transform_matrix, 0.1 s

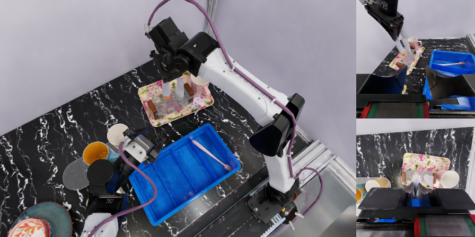R 518 -190 220, 63 1 -77, -4 -100 -4, 13. L 363 -55 202, 32 -95 -3, -94 -31 -18, 56. Camera 153 2 757, 35 -24 -91, -56 -83 0
right matrix: 0.772 -0.038 0.634 0.518 -0.055 -0.998 0.008 -0.190 0.633 -0.041 -0.773 0.220; gripper: 0.013
left matrix: -0.161 -0.935 0.315 0.363 -0.083 -0.305 -0.949 -0.055 0.983 -0.179 -0.029 0.202; gripper: 0.056

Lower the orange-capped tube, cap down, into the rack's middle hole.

right matrix: 0.790 -0.072 0.609 0.514 -0.055 -0.997 -0.047 -0.201 0.611 0.004 -0.792 0.205; gripper: 0.000
